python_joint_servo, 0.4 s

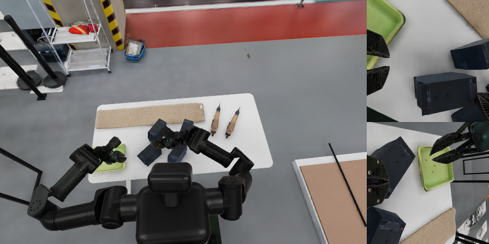R joints -40 -28 53 -112 -27 51 31, 417 115 142, 14 79 -60, 99 -17 0, 0. L joints 12 76 3 -129 42 55 -32, 367 308 107, 27 -36 -89, -81 -59 -1, 16. Camera -157 -48 1408, 50 -2 -87, -6 -100 -2
right.servo_j([-0.703, -0.486, 0.924, -1.955, -0.470, 0.895, 0.542])
right.gripper.move(0.000)
left.servo_j([0.207, 1.323, 0.047, -2.244, 0.728, 0.958, -0.558])
left.gripper.move(0.016)

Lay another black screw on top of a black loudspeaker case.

left.servo_j([0.410, 1.217, 0.211, -2.151, 0.669, 0.933, -0.527])
left.gripper.move(0.017)
